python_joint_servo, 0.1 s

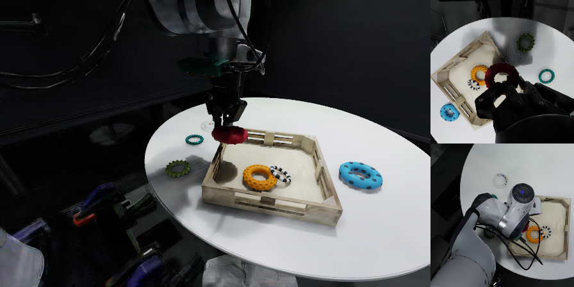R joints 4 15 0 -128 -5 133 9, 507 30 109, -14 -6 -99, -1 100 -6, 28. Camera 169 -328 361, 57 64 -52, 75 -66 0
arm.servo_j([0.077, 0.259, -0.001, -2.236, -0.090, 2.319, 0.154])
arm.gripper.move(0.028)

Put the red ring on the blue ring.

arm.servo_j([0.035, 0.323, -0.019, -2.134, -0.083, 2.284, 0.063])
arm.gripper.move(0.000)
